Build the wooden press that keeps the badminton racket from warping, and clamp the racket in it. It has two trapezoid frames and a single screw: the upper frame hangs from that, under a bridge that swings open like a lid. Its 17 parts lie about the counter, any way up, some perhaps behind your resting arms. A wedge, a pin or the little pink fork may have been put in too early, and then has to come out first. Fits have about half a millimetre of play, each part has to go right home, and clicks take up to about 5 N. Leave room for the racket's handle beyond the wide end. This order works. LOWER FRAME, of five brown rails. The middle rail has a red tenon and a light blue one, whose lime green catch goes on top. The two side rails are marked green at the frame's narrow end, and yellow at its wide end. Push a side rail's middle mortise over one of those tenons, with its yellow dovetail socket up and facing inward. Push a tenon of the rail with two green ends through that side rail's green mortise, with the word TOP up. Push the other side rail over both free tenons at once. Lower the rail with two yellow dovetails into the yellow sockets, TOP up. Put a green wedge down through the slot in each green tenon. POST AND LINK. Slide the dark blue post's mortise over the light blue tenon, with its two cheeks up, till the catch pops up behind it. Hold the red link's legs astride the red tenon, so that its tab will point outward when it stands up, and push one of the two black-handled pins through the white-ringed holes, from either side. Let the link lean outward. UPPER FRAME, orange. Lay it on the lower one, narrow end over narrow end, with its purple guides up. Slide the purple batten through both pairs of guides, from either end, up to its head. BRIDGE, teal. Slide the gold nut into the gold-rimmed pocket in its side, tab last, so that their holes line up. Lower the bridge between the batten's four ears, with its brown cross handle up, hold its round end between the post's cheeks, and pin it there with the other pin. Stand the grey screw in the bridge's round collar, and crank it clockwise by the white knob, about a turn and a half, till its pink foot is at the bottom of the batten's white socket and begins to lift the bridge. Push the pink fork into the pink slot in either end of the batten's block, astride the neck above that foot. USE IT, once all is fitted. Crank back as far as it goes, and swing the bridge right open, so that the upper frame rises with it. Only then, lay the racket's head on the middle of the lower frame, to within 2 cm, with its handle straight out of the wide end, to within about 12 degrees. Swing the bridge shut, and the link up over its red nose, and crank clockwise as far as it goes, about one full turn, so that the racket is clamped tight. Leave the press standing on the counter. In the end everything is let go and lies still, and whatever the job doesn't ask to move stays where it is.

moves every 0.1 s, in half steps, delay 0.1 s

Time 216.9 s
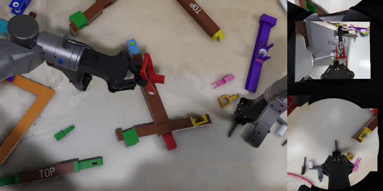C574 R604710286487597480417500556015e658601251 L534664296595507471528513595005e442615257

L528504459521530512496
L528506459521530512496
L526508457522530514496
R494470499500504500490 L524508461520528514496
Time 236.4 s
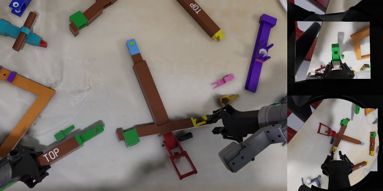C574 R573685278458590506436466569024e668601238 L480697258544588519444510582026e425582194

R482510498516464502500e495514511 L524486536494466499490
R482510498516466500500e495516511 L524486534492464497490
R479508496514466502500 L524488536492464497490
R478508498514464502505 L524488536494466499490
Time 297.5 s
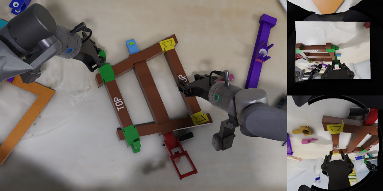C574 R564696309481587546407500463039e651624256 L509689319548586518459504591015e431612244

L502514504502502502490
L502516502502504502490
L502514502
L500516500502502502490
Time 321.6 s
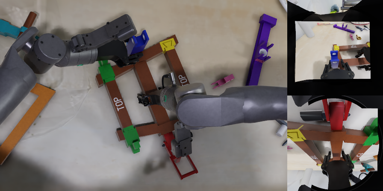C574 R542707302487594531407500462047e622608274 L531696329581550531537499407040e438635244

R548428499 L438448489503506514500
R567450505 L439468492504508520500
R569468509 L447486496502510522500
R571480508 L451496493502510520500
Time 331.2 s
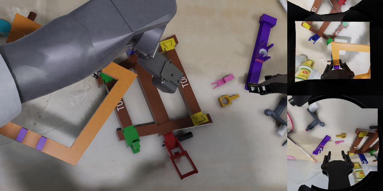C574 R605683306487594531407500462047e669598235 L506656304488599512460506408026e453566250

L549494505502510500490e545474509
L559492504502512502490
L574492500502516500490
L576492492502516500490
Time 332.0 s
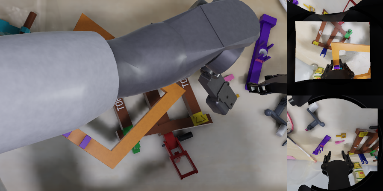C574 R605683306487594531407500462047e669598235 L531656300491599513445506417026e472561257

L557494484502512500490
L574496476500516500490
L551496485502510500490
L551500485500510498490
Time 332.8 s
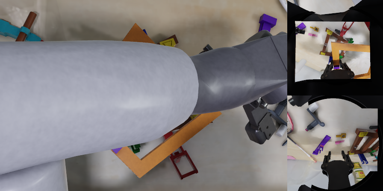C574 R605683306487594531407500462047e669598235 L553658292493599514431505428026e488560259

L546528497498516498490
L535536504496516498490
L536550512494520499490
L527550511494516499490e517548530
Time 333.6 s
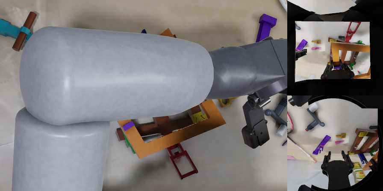C574 R605683306487594531407500462047e669598235 L565678295498600507414502448026e498575269

L508544517496510500490
L512552521496514498490e506558521
L508556521494514499490e503566524
L509546513492510497490
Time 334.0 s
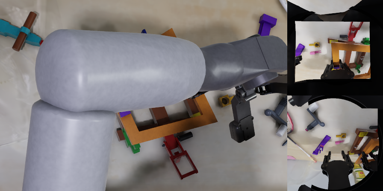C574 R605683306487594531407500462047e669598235 L566688299498600504410500457026e500583272

L509522511
L505518508
L505520508502502500490
L503522506e499530506
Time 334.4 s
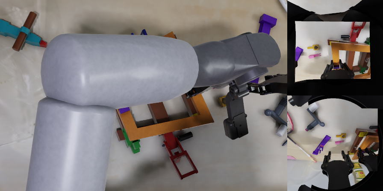C574 R605683306487594531407500462047e669598235 L567694300499600501408500460026e501590274

L503516506e495530507
L504514502498500498490
L505510506
L503510506
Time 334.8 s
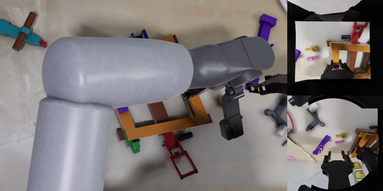C574 R605683306487594531407500462047e669598235 L567699300499600500408499461026e501595275

L503512506
L503508506500502500490
L503502506e496514502
L503498506e494510503
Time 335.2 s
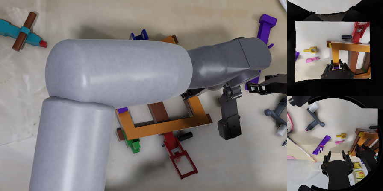C574 R605683306487594531407500462047e669598235 L567701300499600500407499462026e501596276

L504496504
L503494506
L503494506
L502496504
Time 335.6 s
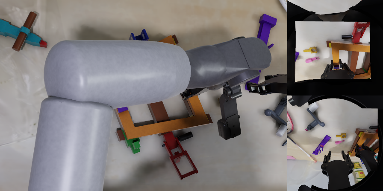C574 R605683306487594531407500462047e669598235 L568701301499600500407499462026e501598276

hold
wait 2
L500504502
L500508502
L500512498
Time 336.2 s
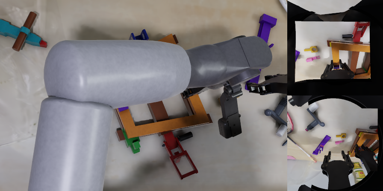C574 R605683306487594531407500462047e669598235 L568701301499600500407499462026e501598276

L500512498
L500508498
L500506498
L500504498
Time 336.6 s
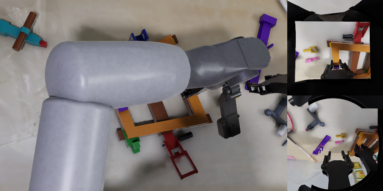C574 R605683306487594531407500462047e669598235 L568702301499600500408499462026e501599276

L500504498
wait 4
R512508519494514501500 L500500500502500500515
R524516540488526499500 L500498502500500500515
R532520551486532498500 L500498500500500500512
R531522549484532498500
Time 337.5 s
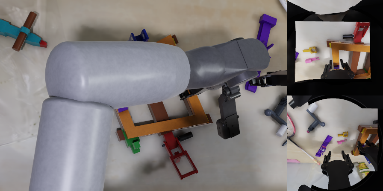C574 R607685311490596527403497474047e667598239 L568702301499600500407499462038e501598276

R531524549484532498500 L500470500
R532524551484532498500 L500442500
R529520545486528498500 L487428507e470466497
R526518539488524497500 L473430509e457466497
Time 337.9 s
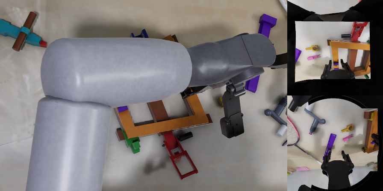C574 R613689320496598517400496497047e660597249 L567696301499600500407499462039e499595276

R524516532490520499500 L469440509
R521516528490518499500 L459450510
R521516528488520497500 L445456512
R519516530488520497500 L437458515
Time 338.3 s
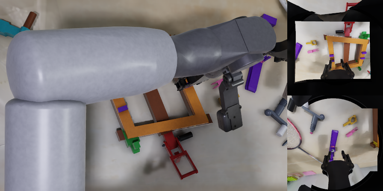C574 R617692327498599510401497512047e654598255 L559685303499600501407500462039e491589275

R514512521494512499500e480518520 L459472508e474460485
R516512520494514499500e480520518 L459472508e478456482
R517514524490518499500 L445464514
R517516530490520499500 L436458519
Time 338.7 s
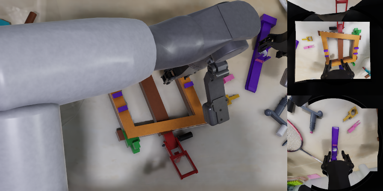C574 R621694332499600504403498524047e649601260 L550679305500600500407500462039e483582272

R512512519494512499500 L459472510
R509508507 L459474510e482462478
L447468510e477454472
L432456519
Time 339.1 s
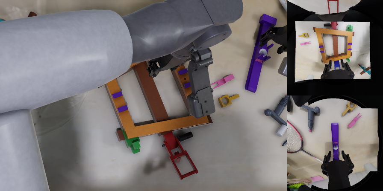C574 R623695335500600500405499531047e644603264 L541673307500600500407500463039e477576268

L457472511
L459474508
L447468510e475472473
L435458517e468468467
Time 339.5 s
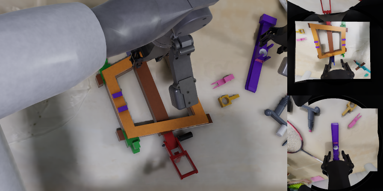C574 R623696335500600500405500531047e644603264 L530666310500600500407500463039e471572264

L457470513
L457472511
L447468510
L439462515
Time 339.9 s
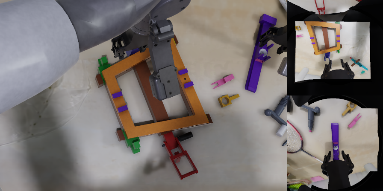C574 R623696335500600500405500531047e644603264 L521660312499600500407499463039e465568259

L459472512
L467476512e490484483
L467478510e492484483
L467478512
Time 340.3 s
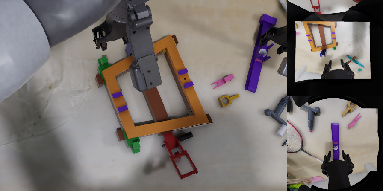C574 R623696335500600500405500531047e644603264 L512655314499600500407499463039e461566256

L473482507
L478486504
L484488504
L486490503
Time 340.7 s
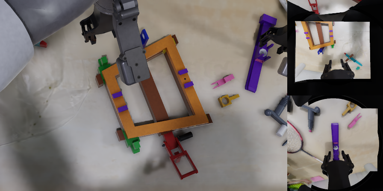C574 R623696335500600500405500531047e644603264 L507652315499600501407499462039e459565254

L488490503
L488490503
L488492503
Re496490502 L488492503
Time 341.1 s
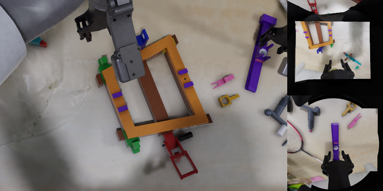C574 R623696335500600500405500531047e644603264 L505650316499600501407500462039e458565253

Re496490502 L492494503e504492496
R500496502 L496496502e506492495
hold
hold
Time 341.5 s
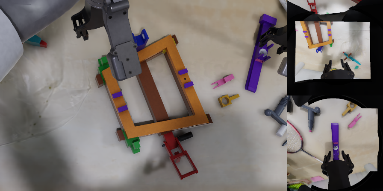C574 R623696335500600500405500530047e643602264 L504650316499600500407499462039e458564252

hold
hold
hold
hold
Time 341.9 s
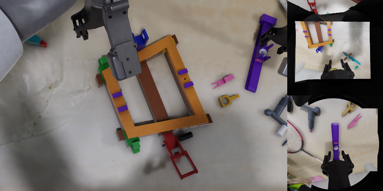C574 R623696335500600500405500531047e643602264 L504649316499600501407500462039e458564252

hold
R500520500
R500536500
R502542498
R500526498
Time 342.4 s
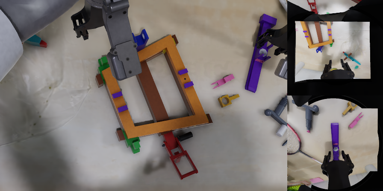C574 R623700335499600500405499530047e643604265 L504649316499600501407500462039e458564252

R500520498
R502520500
R502522498
R502518498
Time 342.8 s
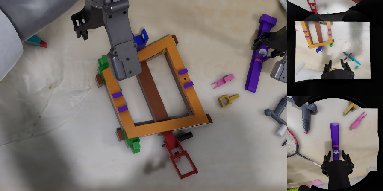C574 R623704335499600500405499531047e642606265 L504649316499600501407500462039e458564252

R500516498
R502516500
R502516500
R502514498
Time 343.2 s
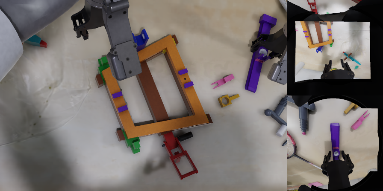C574 R623707335499600500405499531047e641607266 L504649316499600501407500462039e458564252

R500510498500500500466
R500506500500500500466
R502502500500500498476
R502502500500500498488
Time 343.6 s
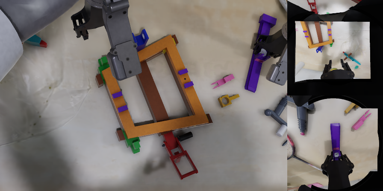C574 R623708335499600500405499531026e641608266 L504649316499600501407500462039e458564252

R502502498500500500488
R502502498498500500488
hold
hold
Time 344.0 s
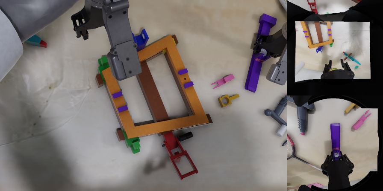C574 R623708335499600500405499531026e641608266 L504649316499600501407500462039e458564252

hold
hold
R498478498500504500490 L510522483504500502500
R494456497500506500490 L522544465508500503500
R490438503502506500490 L527556449509502505500
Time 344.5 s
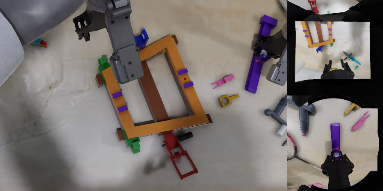C574 R623706334500600499405500532026e641607266 L505652315499600504408500461039e458564251

R492452505 L518538462506502503500
R484468504502510502490 L518538462504502504500e488512503
R478476498502520502490 L522544459509500505500e489518507
R474476497502520500490 L532556446508502503500
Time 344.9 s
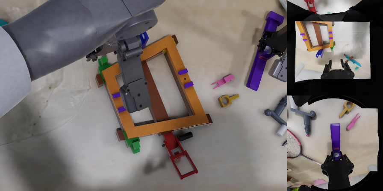C574 R620699333500600499408500539026e643603265 L509660308495599510408500461039e457564251

R482480498502512500490 L524540461504504504500
R478484498502514502490 L520540462504504504500
R475484495500522502490 L524546459508502503500e506518519
R469482493500524500490 L526556447509502505500e511524527
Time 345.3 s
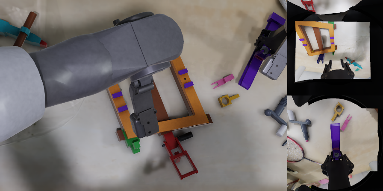C574 R616697332500600499414500551026e644601264 L514669301493598517408500461039e458565253

R478484498502516500490 L524540459504502504500
R476486499502514502490e494474503 L524540459504504504500
R473484495502520502490e492472503 L526546459508502503500
R473482495502522498490 L528556447509502505500e535532541
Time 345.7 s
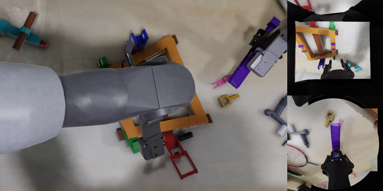C574 R612695330499600499422500563026e644599264 L519677294491597523408500461039e461569258

R477486496502516500490 L520540460504502504500e522532532
R475486497502516500490 L521542455502504504500
R473484495500520502490 L526546459509502505500
R469482495500522502490e488474503 L530556446509504505500
